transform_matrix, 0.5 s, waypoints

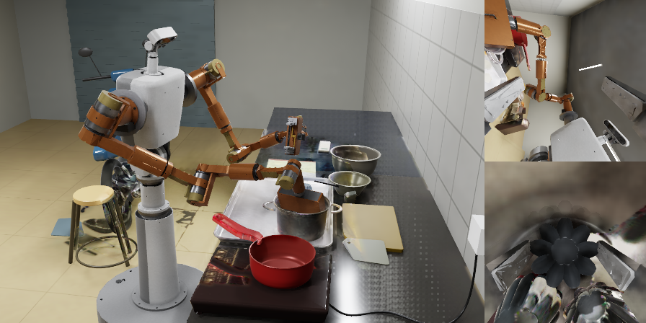R 610 -85 31, 8 43 -90, 98 -18 0, 64. L 480 121 279, 0 -96 27, 0 27 96, 84. Camera 940 -1679 848, -32 88 -34, 94 34 0
right matrix: 0.163 0.983 0.080 0.610 0.884 -0.181 0.431 -0.085 0.438 0.000 -0.899 0.031; gripper: 0.064
left matrix: 1.000 -0.004 0.004 0.480 0.005 0.271 -0.963 0.121 0.003 0.963 0.271 0.279; gripper: 0.084

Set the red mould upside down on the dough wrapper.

right matrix: 0.162 0.983 0.089 0.611 0.883 -0.185 0.431 -0.090 0.440 0.009 -0.898 0.052; gripper: 0.061
left matrix: 1.000 -0.004 0.004 0.480 0.005 0.270 -0.963 0.121 0.002 0.963 0.270 0.279
